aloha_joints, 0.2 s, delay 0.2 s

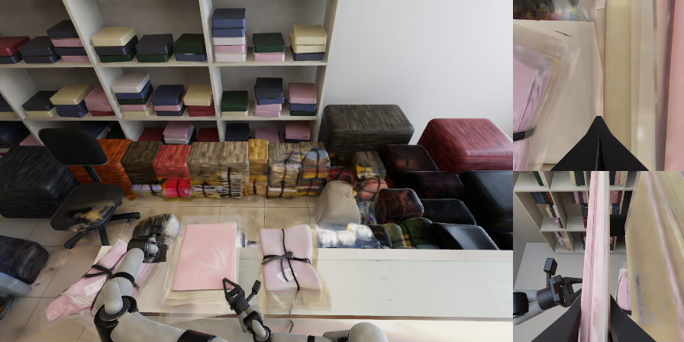R joints -10 13 -81 -93 109 -42 -17, 367 205 165, 79 61 3, 2 3 -100, 15. L joints -60 64 -67 -67 80 42 -10, 458 481 198, 37 1 -93, 2 -100 0, 0. Camera -52 53 1212, 71 3 -71, 3 -100 -2
[-1.045, 1.120, -1.165, -1.164, 1.399, 0.742, -0.178, 0.00, -0.166, 0.227, -1.406, -1.622, 1.895, -0.727, -0.297, 0.17]

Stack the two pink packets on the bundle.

[-1.045, 1.120, -1.165, -1.164, 1.399, 0.742, -0.178, 0.00, -0.304, 0.568, -1.389, -1.961, 1.969, -0.637, -0.269, 0.12]
